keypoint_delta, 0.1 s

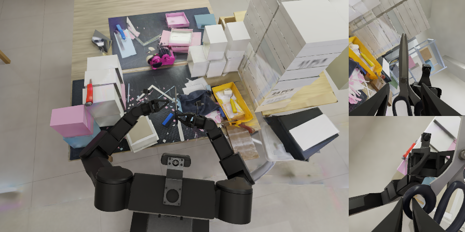R 31 966 492, -97 -9 21, 6 81 59, 13. L -25 977 584, 95 -16 28, 0 -87 -50, 45. Camera 1266, 1 89 46, 100 -2 0

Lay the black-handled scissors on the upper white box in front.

R500500500500510507499489492 L505506501498495499499503502
